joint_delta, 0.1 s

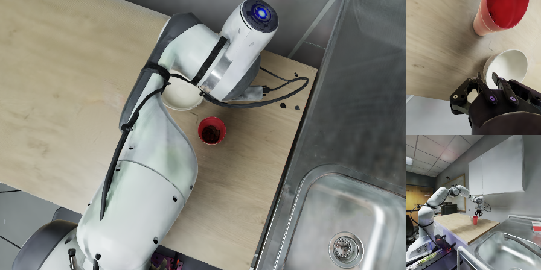R joints -9 37 0 -80 12 108 -38, 684 -57 70, -11 23 -97, -41 88 25, 40. Camera 437 -127 869, 13 4 -99, 33 -95 0

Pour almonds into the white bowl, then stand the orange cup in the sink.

R504509489586477408508501
